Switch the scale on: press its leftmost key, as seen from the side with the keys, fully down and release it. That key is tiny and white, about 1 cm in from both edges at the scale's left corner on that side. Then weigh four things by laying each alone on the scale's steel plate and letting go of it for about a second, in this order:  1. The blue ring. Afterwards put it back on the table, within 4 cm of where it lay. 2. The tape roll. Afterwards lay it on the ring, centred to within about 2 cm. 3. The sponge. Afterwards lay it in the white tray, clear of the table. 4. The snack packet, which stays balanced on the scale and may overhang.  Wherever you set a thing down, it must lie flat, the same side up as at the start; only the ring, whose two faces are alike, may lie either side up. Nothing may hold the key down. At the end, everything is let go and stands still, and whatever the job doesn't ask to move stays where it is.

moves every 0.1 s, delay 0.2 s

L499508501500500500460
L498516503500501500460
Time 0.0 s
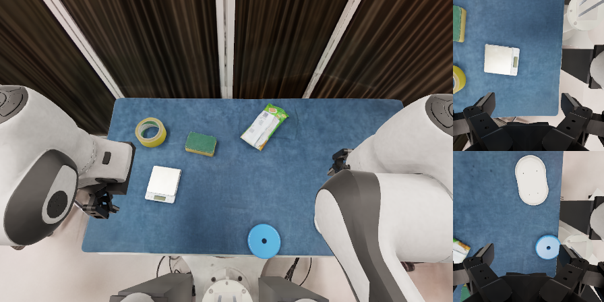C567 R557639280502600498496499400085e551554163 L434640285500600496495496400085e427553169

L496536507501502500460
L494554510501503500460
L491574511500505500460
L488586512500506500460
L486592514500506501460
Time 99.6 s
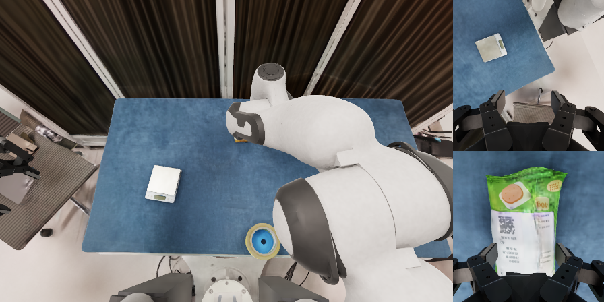C567 R527709358503600502498503400080e538577262 L405607276500600500450500413060e434558161

R500496486498501502500
R499495489
R499494493
R499495497
R499496500
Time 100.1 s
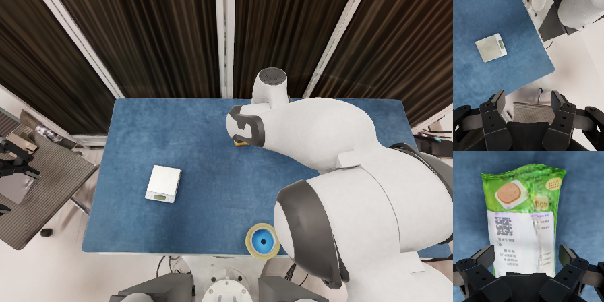C567 R527710353501600500495500400085e538575261 L405607276500600500450500413060e434558161

R499499502
R499493503
R499487503
R499471503
R500456503
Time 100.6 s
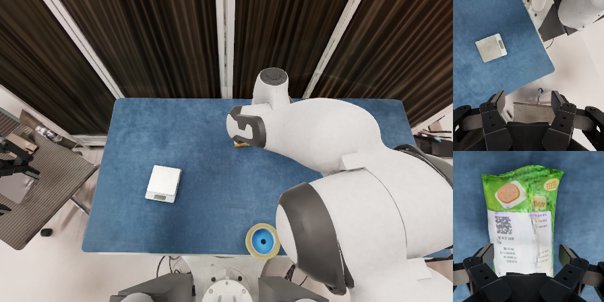C567 R527708353500600500496500400085e539573259 L405607276500600500450500413060e434558161

R500449502
R501447502
R503462500
R505478500
R506492499
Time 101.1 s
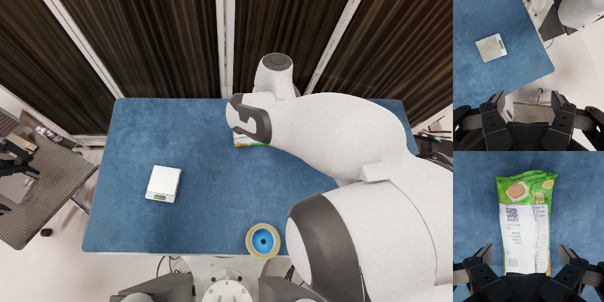C567 R526695353499600500496500400085e540568255 L405607276500600500450500413060e434558161

R506499500
R506500501
R506499503
R505498504
R504498504
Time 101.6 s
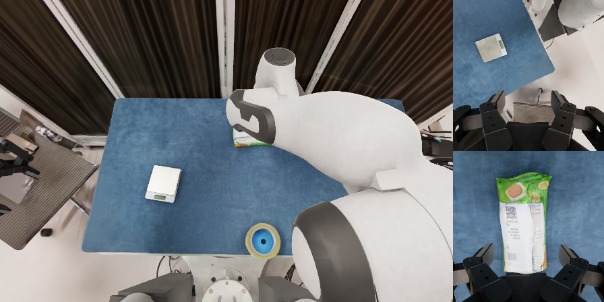C567 R526692352499600500496500400085e541566253 L405607276500600500450500413060e434558161

R502498503
R500498503
R499498503
R499499502
hold
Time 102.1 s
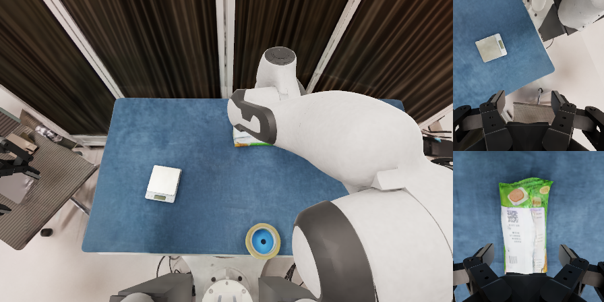C567 R527691353500600500497500400085e541566253 L405607276500600500450500413060e434558161

hold
hold
hold
hold
hold
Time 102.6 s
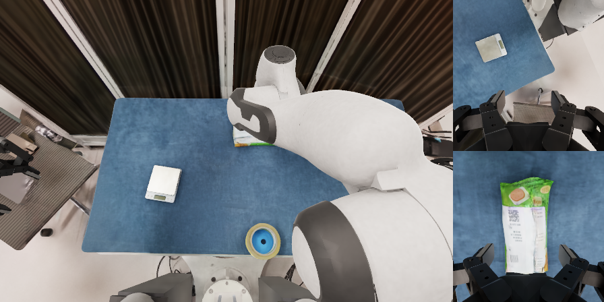C567 R527691353500600500496500400085e541566253 L405607276500600500450500413060e434558161

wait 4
R505494500
R510487500
R513487500504492504460
R513488500508484508460
R515492498513473514461
R516496495517467518470
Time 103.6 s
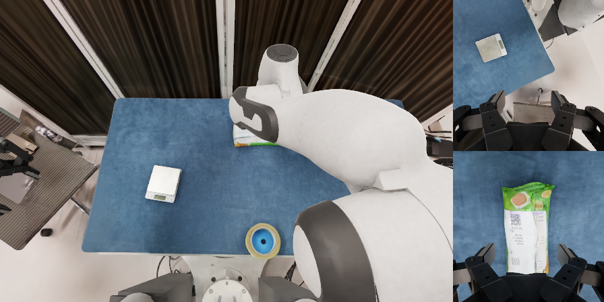C567 R529690354500600501499501400077e542566253 L405607276500600500450500413060e434558161

R520498492518466519480
R519497490516473514490
R519497491516474513500
R511495492513479510500
R513496493516475513500
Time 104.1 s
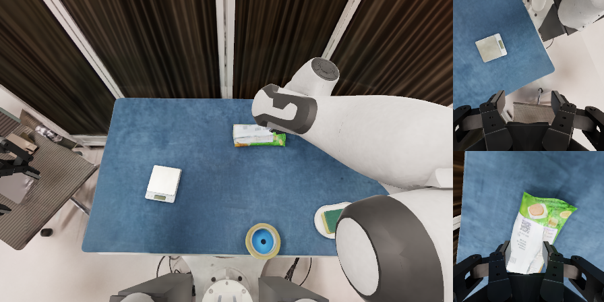C567 R536691355478597514531520407043e553564251 L405607276500600500450500413060e434558161

R517498494517472514500
R516498496516476512500
R521502496518473514500
R521504497519469516500
R522505498521464519500
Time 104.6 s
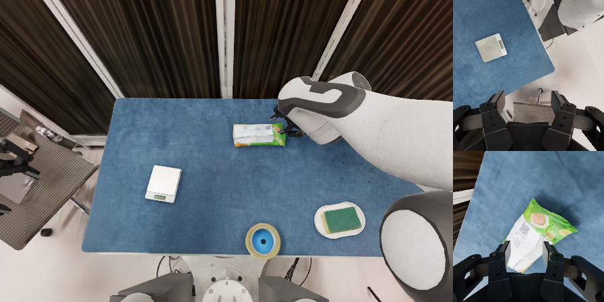C567 R543691353457588520554542427043e566564251 L405607276500600500450500413060e434558161

R525506502523462521500
R526505506524462522500
R524505509524463523500
R519505510522467520500
R516505511520471518500
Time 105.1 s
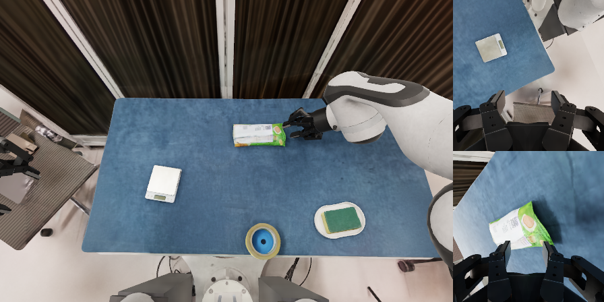C567 R552693349434574512566565463043e581570252 L405607276500600500450500413060e434558161

R507503512515481513500
R501500512511489508500
R497497511507494505500
R495494508506496503500
R496493506505497502500
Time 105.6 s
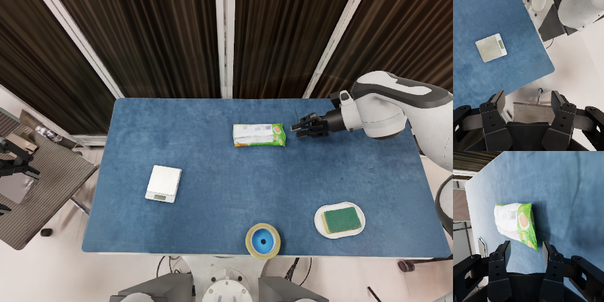C567 R558697350420560503560580493043e593582256 L405607276500600500450500413060e434558161

R497493505504498502500
R499495503503499502500
R501497501
R501500500
hold
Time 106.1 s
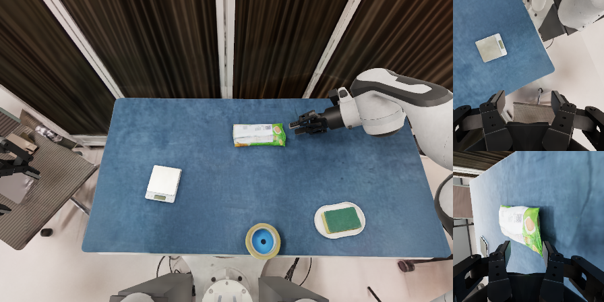C567 R557695352419559503559581497043e593583257 L405607276500600500450500413060e434558161

hold
hold
hold
hold
hold
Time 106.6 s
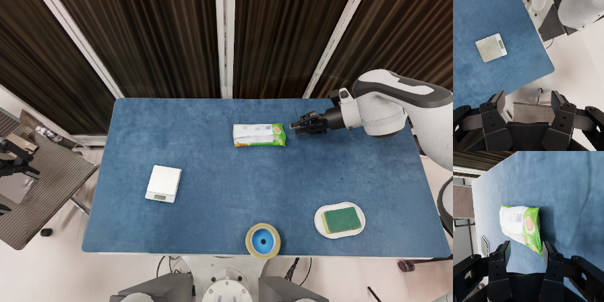C567 R557695351419558504558581497043e594584256 L405607276500600500450500413060e434558161

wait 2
R498504500
R495508501
R490516501
R485523502
R483525503
R483523504501502498500
R485518504
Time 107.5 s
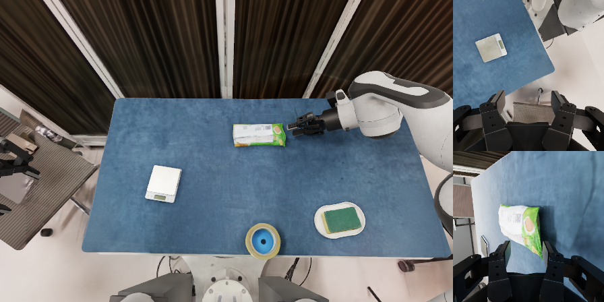C567 R554699351418558502558582497043e594586258 L405607276500600500450500413060e434558161

R486513504
R487510503
R486508502
R486508501
R486508501
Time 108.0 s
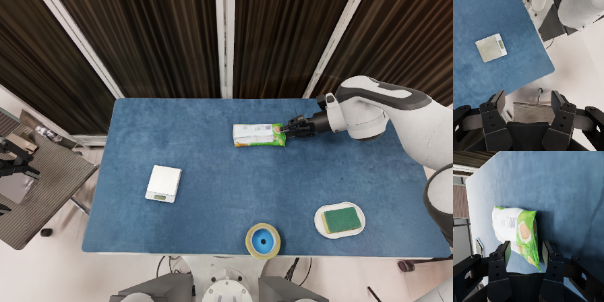C567 R549703352419559503559581497043e593588260 L405607276500600500450500413060e434558161

R490506501
R493505501
R496503500
R498503500
R497505500
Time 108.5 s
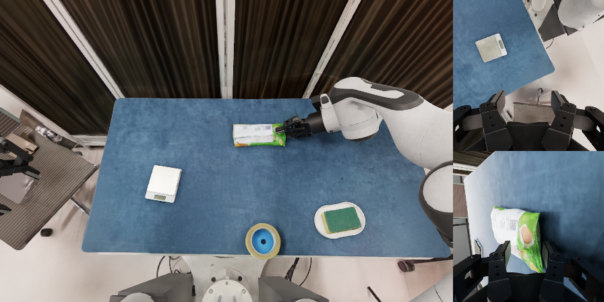C567 R546705352419559502559581497043e592589261 L405607276500600500450500413060e434558161

R496508500
R494509500501502500491
R494509500501501500491
R492509500501501500485
R492508501501501500492
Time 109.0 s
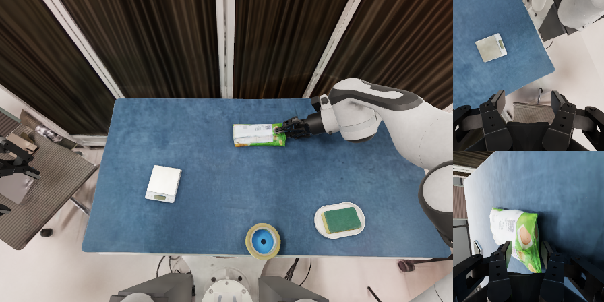C567 R546706352419559503559581497034e592589261 L405607276500600500450500413060e434558161

R490507501500501500488
R490505501500501500494
R489504501501501500475
R490504501501501500480
R493499501501501500482
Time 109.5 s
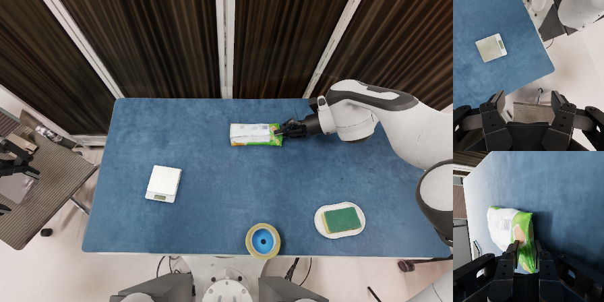C567 R544707352419559503558581497019e592590262 L405607276500600500450500413060e434558161

R496495500500502499484
R497482500500502499484
R498469499500502499484
R491449494
R483433487
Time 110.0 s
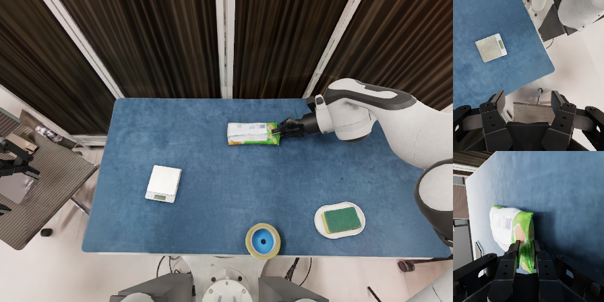C567 R542705353418558503558582498016e591589262 L405607276500600500450500413060e434558161

R463439473498498500490
R446452460497495501490
R432473450496493502490
R426490446496493502490
R426500448497494502490
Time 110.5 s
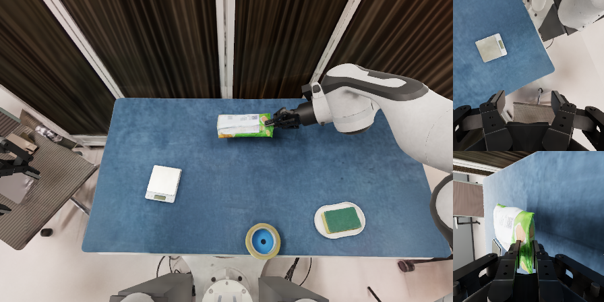C567 R527686349417555501555583502015e586578257 L405607276500600500450500413060e434558161

R428504451498494501490
R429505453500494501490
R430504455500494501490
R430503456501494501490
R430503457501494501490
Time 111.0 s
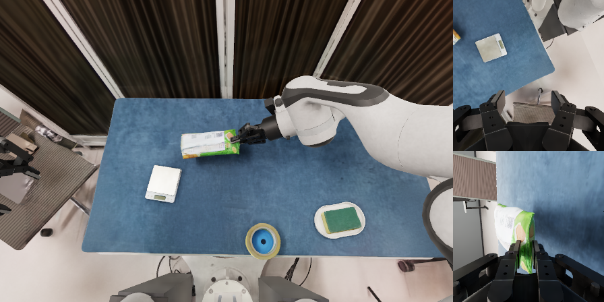C567 R500686335414551491551586504015e579574256 L405607276500600500450500413060e434558161

R431504458501494501490
R431505459500494502490
R440506465500495502490
R448507470500496502490
R469507482
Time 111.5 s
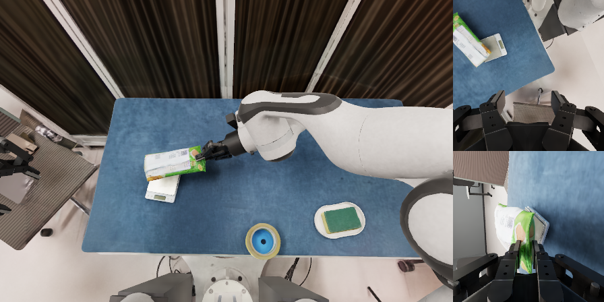C567 R471686319414548483548588509015e571573259 L405607276500600500450500413060e434558161

R485506491
R497505498
R502504501
R502503501
R502502499
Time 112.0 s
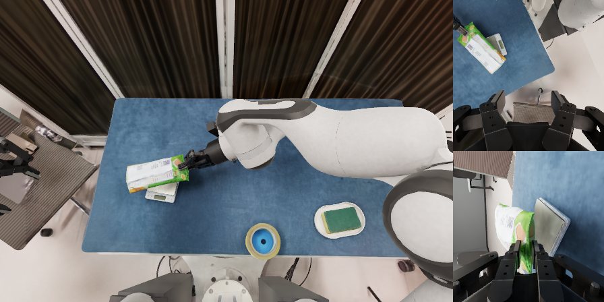C567 R460687314414547480546588510015e567575262 L405607276500600500450500413060e434558161

R501502498
R500501498
hold
hold
hold
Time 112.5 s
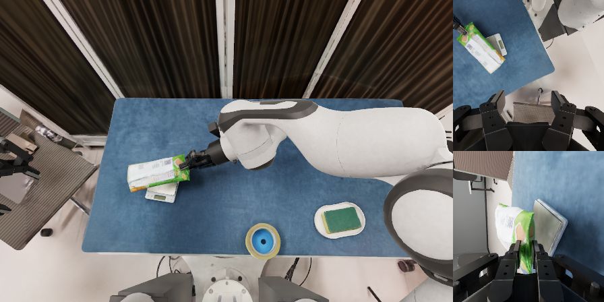C567 R461688314414547481546588510015e568576262 L405607276500600500450500413060e434558161

hold
R499506499
R499512499
R498521499
R498527499
R498528500
R497527502
R497523505
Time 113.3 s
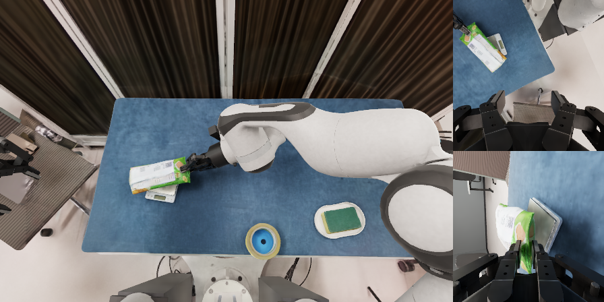C567 R461693312414547481546588510015e568579264 L405607276500600500450500413060e434558161

R497520507
R497514507
R497509507
R497505506501499500529
R498504506501499500529
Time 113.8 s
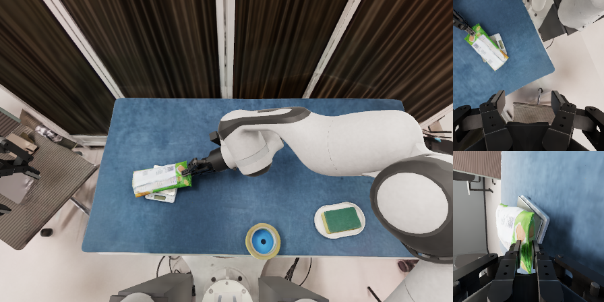C567 R461699312414547481546588509015e568583267 L405607276500600500450500413060e434558161

R498503505501499500529
R499504505500499500520
R499504504500499499511
R499503502
hold
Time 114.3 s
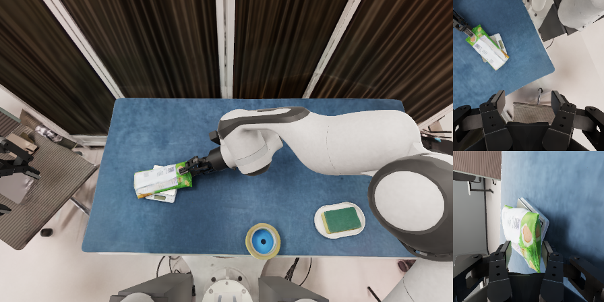C567 R461700313414547481546588510044e568584268 L405607276500600500450500413060e434558161

hold
hold
hold
hold
hold
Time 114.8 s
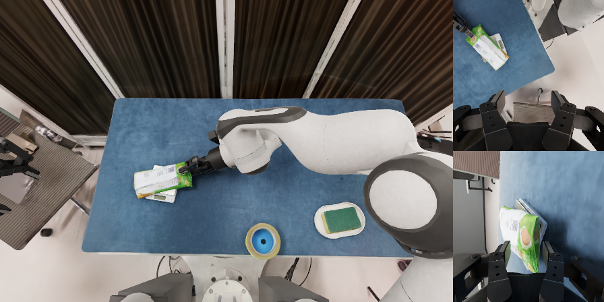C567 R460701314414547481546588511044e567585268 L405607276500600500450500413060e434558161

hold
R507497501
R513497503
R523494505
R531492507
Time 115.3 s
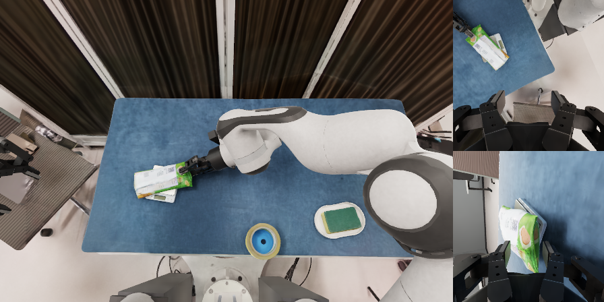C567 R461701314414547480546588510044e568584268 L405607276500600500450500413060e434558161

R532479506
R531467505
R524457501
R519452497
R512463492
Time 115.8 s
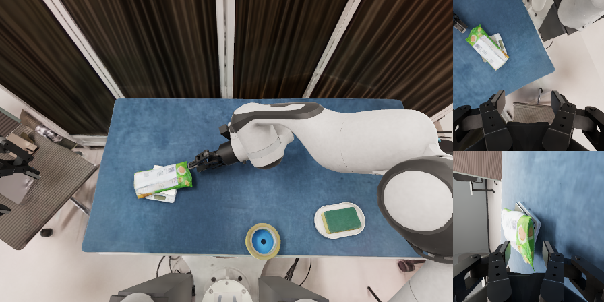C567 R469696318413545481544589509044e571582266 L405607276500600500450500413060e434558161

R508476489
R505489487
R504496488
R503498490
R503497492
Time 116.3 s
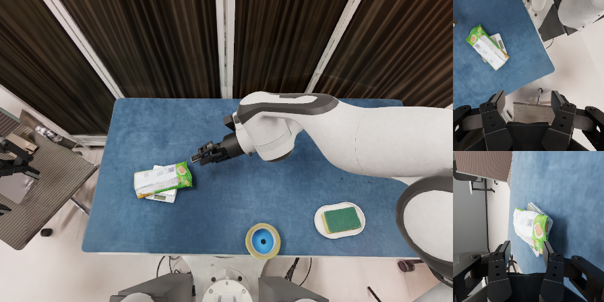C567 R472686318414547480546588510044e571574259 L405607276500600500450500413060e434558161

R503496494
R502496497
R501497499
hold
hold
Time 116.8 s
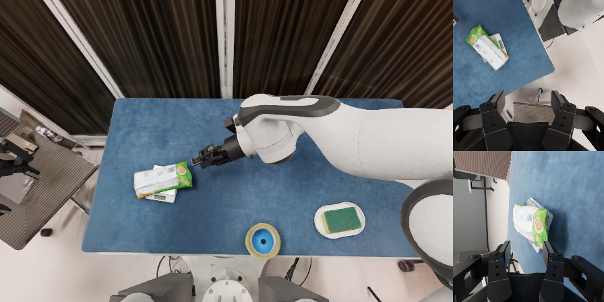C567 R473686316414547480546588510044e571573258 L405607276500600500450500413060e434558161

hold
R499501501
R499502501
R500502501
R500502501
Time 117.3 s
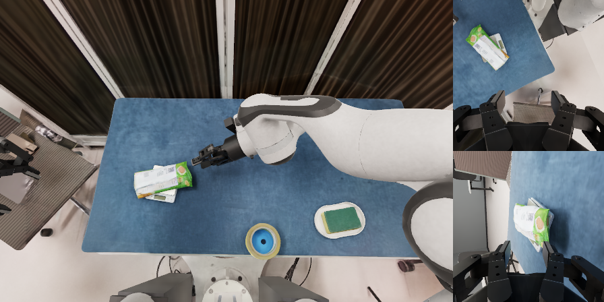C567 R473685316414547480546588510044e571572258 L405607276500600500450500413060e434558161

R500502502
R500502501
hold
hold
hold
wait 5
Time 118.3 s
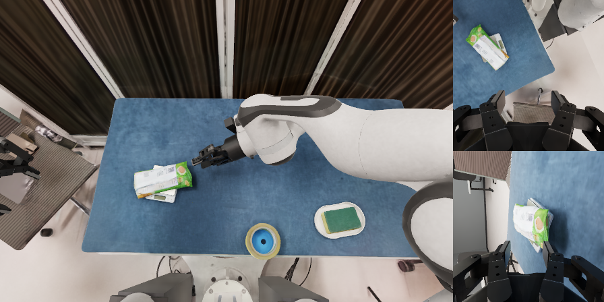C567 R473685316414547480546588510044e571572258 L405607276500600500450500413060e434558161

hold
hold
hold
hold
hold
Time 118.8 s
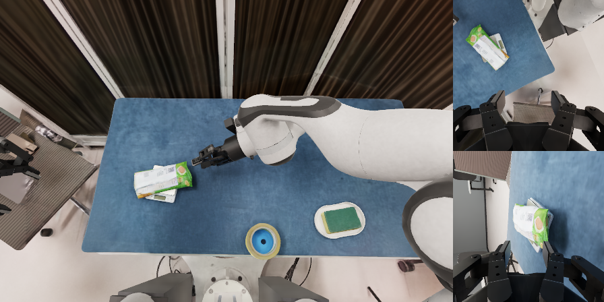C567 R473686316414547480546588510044e571572258 L405607276500600500450500413060e434558161

done
